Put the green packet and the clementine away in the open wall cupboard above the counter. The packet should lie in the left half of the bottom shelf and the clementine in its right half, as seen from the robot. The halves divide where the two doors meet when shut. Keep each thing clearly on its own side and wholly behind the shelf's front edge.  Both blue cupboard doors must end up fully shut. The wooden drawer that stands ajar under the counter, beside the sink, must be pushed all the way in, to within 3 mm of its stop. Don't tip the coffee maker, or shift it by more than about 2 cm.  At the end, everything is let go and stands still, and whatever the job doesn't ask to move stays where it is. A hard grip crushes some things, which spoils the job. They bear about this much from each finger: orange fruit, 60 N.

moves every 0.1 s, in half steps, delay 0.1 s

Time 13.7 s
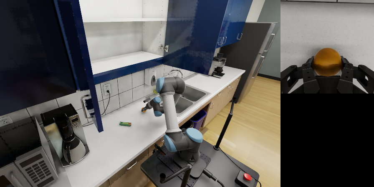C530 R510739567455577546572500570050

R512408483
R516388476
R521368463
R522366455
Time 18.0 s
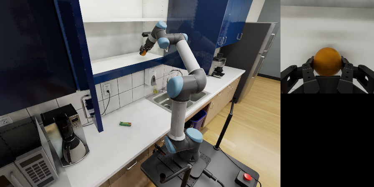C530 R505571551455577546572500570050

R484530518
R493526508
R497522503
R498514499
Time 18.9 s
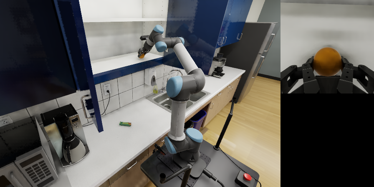C530 R502577554455577546572500570050

R501500498502500501535
R501500498500500500535
R500498500500500500529
R500500500500500500518
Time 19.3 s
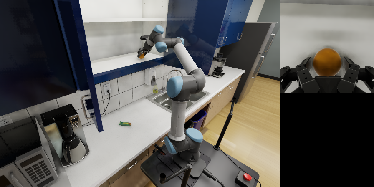C530 R502577554455577546572500570073

R500500500500500500506
hold
hold
hold
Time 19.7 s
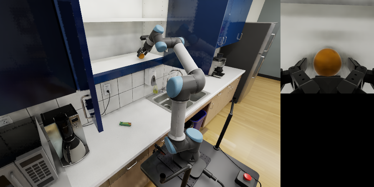C530 R501577554455577546572500570085

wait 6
R513482487
R526462473
R555442444
R574436426
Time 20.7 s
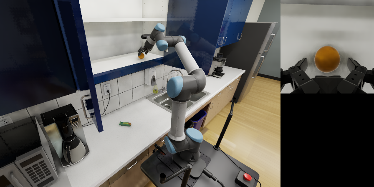C530 R506572550455577546572500570085

R594456403
R601484393
R589534391502496501500
R571564395502492501500
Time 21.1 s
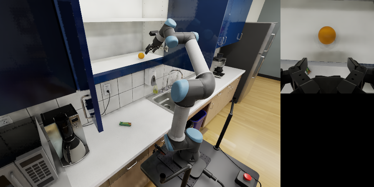C530 R521568534455577546572500570085

R524606422500486500500
R491626444500482500500
R464642463500480500500
R462642462502480501500
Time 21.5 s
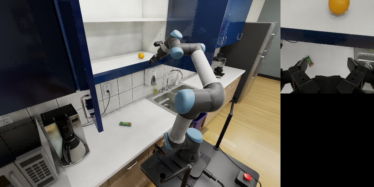C530 R525587521451577541565500576085

R461642466502480501500
R461642466502480501500
R458642469500480500500
R455644470500482500500
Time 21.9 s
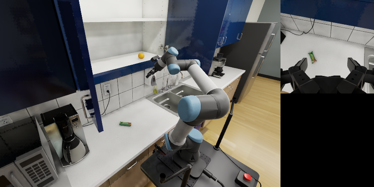C530 R518614515446577535555500583085

R454644474500482500500
R451644477502482501500
R447644482500482500500
R446646486500482500500
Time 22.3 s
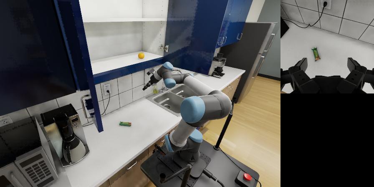C530 R509640510443577529546500589085

R444644490500484500500
R441642493500484500500
R439642494500484500500
R439642494500484500500
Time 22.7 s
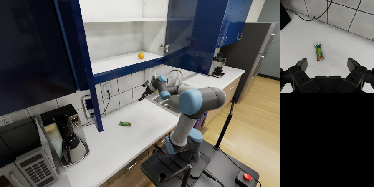C530 R499666509440577523536500593085

R441644495500484500500
R441644495500484500500
R441644495500484500500
R439642494500484500500
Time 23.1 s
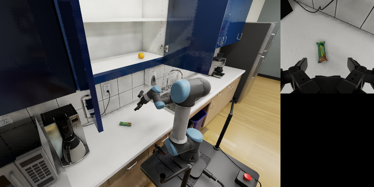C530 R488692508438577517527500596085

R443634494500486500500
R447626495500486500500
R460594495499490502500
R469570498499492502500
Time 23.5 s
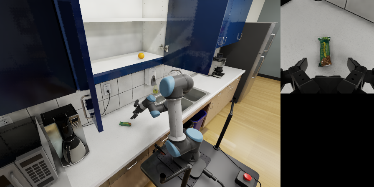C530 R478716508437577512518500598085

R484532499
R492514499
hold
hold
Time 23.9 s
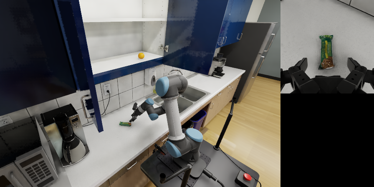C530 R475723507436577510516500599085

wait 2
R483516501500500500483
R469534504500500500483
R449556506500500500483
R443566506
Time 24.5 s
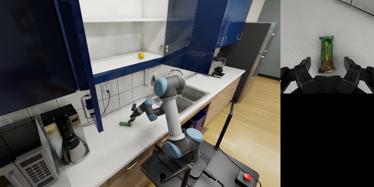C530 R471727508436576510516500599070

R446564505
R456554504
R469536504
R476528502
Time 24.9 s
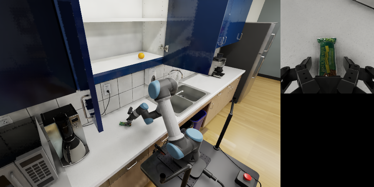C530 R462737509436576510516500599068

R489514503
R496508501
hold
hold
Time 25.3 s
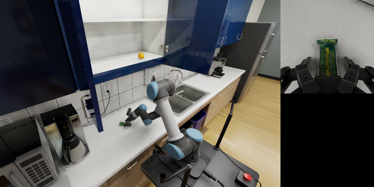C530 R460740509436576510516500599068

R501502503500502500460
R501502503500502500460
R500502500500500500460
R500502500501500498460
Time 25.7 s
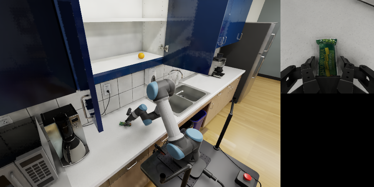C530 R460740509436576510516500599046

R500500500500500500461
R500500500500500500473
R500500500500500500473
R500502500501500498473
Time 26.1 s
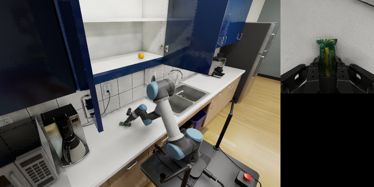C530 R460740509436576510516500599027

hold
hold
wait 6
R506474500
R511448497
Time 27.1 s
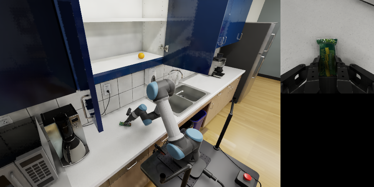C530 R460740509437577510516500599027

R518408491
R518386485499502502490
R518366470499506502490
R518362460500508500490
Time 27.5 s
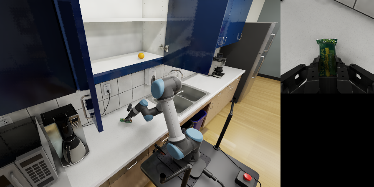C530 R463724507437577511517500599027

R517362449500508500490
R515362448500508500490
R514364446499508502490
R514364446500508500490
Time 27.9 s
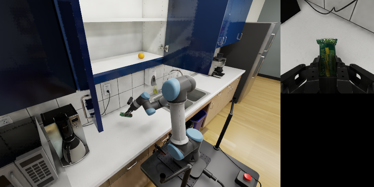C530 R466698498438577514522500598027

R516364446500508500490
R516364446502508501490
R514362446501508503490
R511362447501508503490
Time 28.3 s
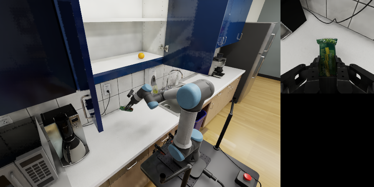C530 R468674488438577517526500596027

R513360448500510500490
R513360448500510500490
R512358451500508500490
R509358454501506503490
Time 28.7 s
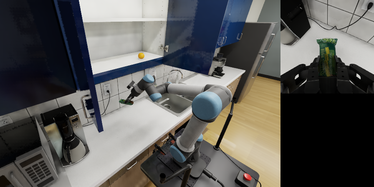C530 R471649479440577520532500595027

R508356463502506501490
R506356464
R503352473500504500490
R501352477
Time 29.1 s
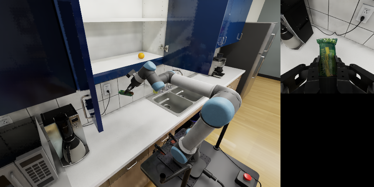C530 R472623472440577522535500594027

R499350485
R497354489
R494352494
R493354496
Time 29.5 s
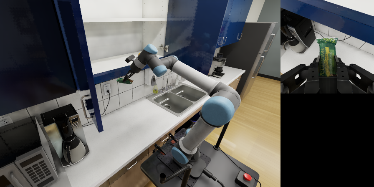C530 R472596469440577523535500593027

R490364499
R489378503
R478424516
R468462527
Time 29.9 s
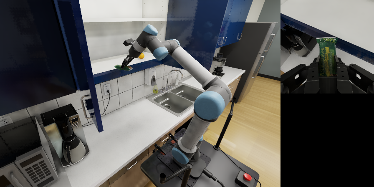C530 R470572469440577523535500593027

R473494523
R489496509
hold
hold
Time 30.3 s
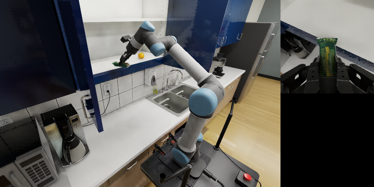C530 R467569472440577523535500593027

R483500520
R463500540
R435502573
R419502591
R405502607
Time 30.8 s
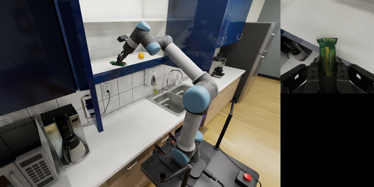C530 R457570482440577523536500593027

R402502610
R413512595
R428520577
R452532543
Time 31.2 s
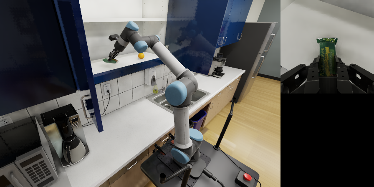C530 R443571498440577523536500593027

R466534525
R485532508
R492524506
R497516501
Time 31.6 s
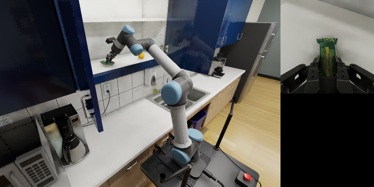C530 R437576502440577523536500593027

R499506502
hold
hold
hold
R500498500499502502531
